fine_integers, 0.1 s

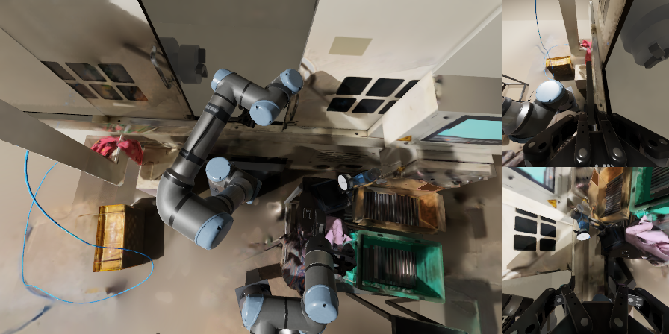R 290 -29 423, 39 61 -69, -22 -66 -71, 72. L 149 431 383, -50 18 -85, 34 94 0, 16. Camera 57 -24 1258, 8 27 -96, 96 -28 0
29028,-2894,42258,-23133,4662,-3597,7206,14895,43062,38299,-4429,-25517,-1316,1555

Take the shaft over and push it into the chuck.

34188,-12464,41692,-24831,5253,-4152,8760,15539,54114,36023,-4438,-25453,-1331,42
